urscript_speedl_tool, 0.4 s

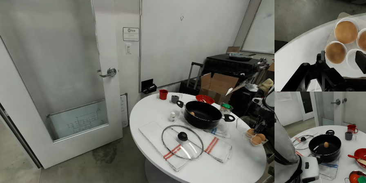R 769 536 515, 0 100 -1, -70 -1 -72, 53. Camera 602, 1 47 88, 100 -2 0

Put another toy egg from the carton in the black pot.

speedl(in_tool([0.000, 0.000, 0.015, 0.00, 0.00, 0.00]), a=5)
rq_move(94)
